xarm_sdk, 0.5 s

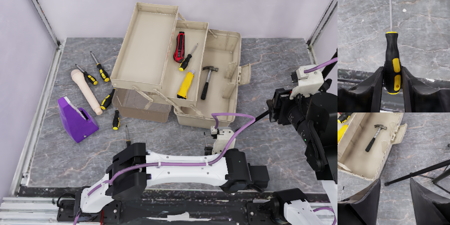R 248 -255 306, 92 17 -34, 19 -98 0, 46. L 122 -86 110, 64 14 -75, 7 -99 -12, 24. Camera -169 17 962, 50 3 -87, 2 -100 -3
right.set_servo_cartesian([248.2, -255.2, 306.4, 179.8, -70.2, 10.9])
right.set_gripper_position(438)
left.set_servo_cartesian([122.3, -85.8, 110.3, -170.7, -40.2, -2.2])
left.set_gripper_position(233)

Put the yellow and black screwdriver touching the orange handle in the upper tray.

right.set_servo_cartesian([248.2, -255.2, 306.6, 179.8, -70.2, 10.9])
right.set_gripper_position(436)
left.set_servo_cartesian([144.4, -3.7, 211.0, -179.9, -45.7, -0.6])
left.set_gripper_position(4)
